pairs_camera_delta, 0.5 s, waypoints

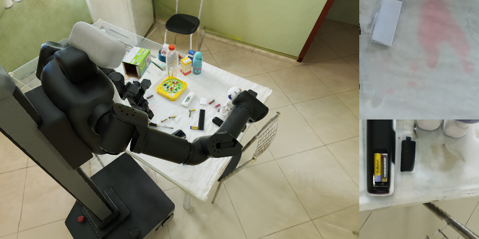R 301 42 1206, 18 37 91, 77 53 -36, 46. L -197 -11 1345, 16 53 83, 90 26 -34, 50. Camera 1090, 1 -60 -80

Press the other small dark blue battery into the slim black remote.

R: position x=+0 y=+0 z=+0 grip=+1 | L: position x=-1 y=+9 z=+9 rotation rx=+0.0 ry=-0.1 rz=+0.1 grip=+1
